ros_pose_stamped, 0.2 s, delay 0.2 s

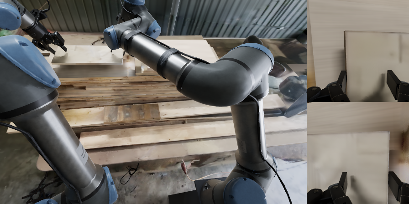R 727 123 320, 16 33 -93, 0 -94 -33, 62. L 733 424 317, 15 -33 -93, -2 -94 33, 62. Camera 25 43 849, 55 -13 -82, -10 -99 9
right_pose: {position: {x: 0.7271, y: 0.1226, z: 0.3204}, orientation: {x: -0.983, y: 0.012, z: -0.078, w: 0.167}}
right_gripper: {position: 0.0620}
left_pose: {position: {x: 0.7327, y: 0.4241, z: 0.3173}, orientation: {x: 0.983, y: 0.005, z: 0.078, w: 0.166}}
left_gripper: {position: 0.0622}

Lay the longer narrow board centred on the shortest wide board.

right_pose: {position: {x: 0.7267, y: 0.0997, z: 0.3345}, orientation: {x: -0.982, y: 0.010, z: -0.078, w: 0.171}}
right_gripper: {position: 0.0616}
left_pose: {position: {x: 0.7341, y: 0.3922, z: 0.3290}, orientation: {x: 0.982, y: 0.003, z: 0.078, w: 0.171}}
left_gripper: {position: 0.0616}
